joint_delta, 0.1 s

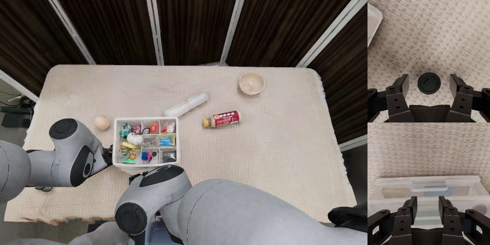R joints 60 -1 -4 -157 -63 161 -111, 235 96 93, 38 4 -92, -2 100 3, 30. L joints -9 -1 21 -170 12 165 102, 290 302 34, -9 3 -100, -54 84 8, 54. Camera 144 -26 842, 37 1 -93, 1 -100 -1

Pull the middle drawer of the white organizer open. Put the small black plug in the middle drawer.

R498519498512499505494501 L496511498502473506516500
